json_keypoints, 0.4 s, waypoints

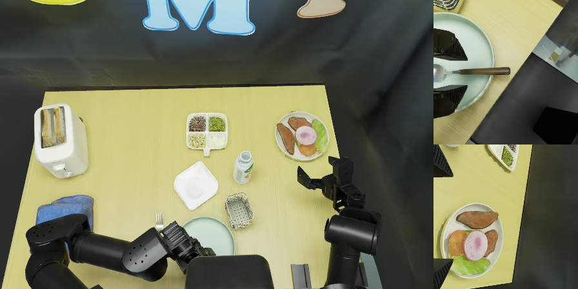R 484 -329 144, 78 24 -57, 29 -96 -1, 108. L 173 44 100, -3 -23 -97, -58 80 -17, 37. Camera 47 22 1205, 43 -3 -90, -4 -100 1
{"right": {"points": [390.3, -358.5, 213.3, 465.4, -268.0, 145.1, 502.6, -390.3, 143.6]}, "left": {"points": [176.8, 71.6, 217.0, 157.0, 66.6, 95.4, 189.8, 21.0, 105.3]}}

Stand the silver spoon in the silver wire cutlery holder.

{"left": {"points": [171.0, 61.9, 217.0, 150.4, 57.2, 95.3, 183.7, 10.8, 105.3]}}
